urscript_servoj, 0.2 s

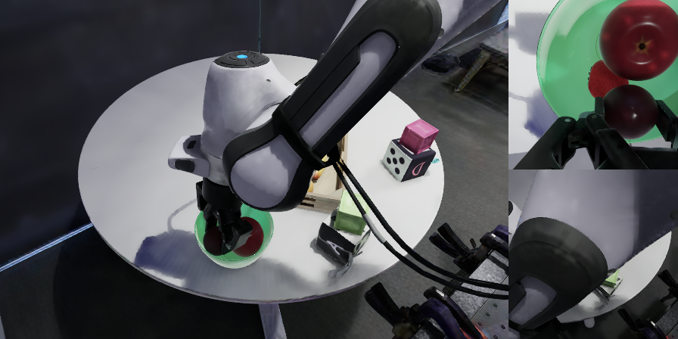R joints 8 35 20 -118 -4 156 -62, 519 314 80, -1 17 -98, -100 -1 0, 53. Camera 202 473 613, 56 -43 -71, -60 -80 1
servoj([0.1384, 0.6123, 0.3570, -2.0655, -0.0731, 2.7286, -1.0818])
rq_move(101)

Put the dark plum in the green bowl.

rq_move(61)
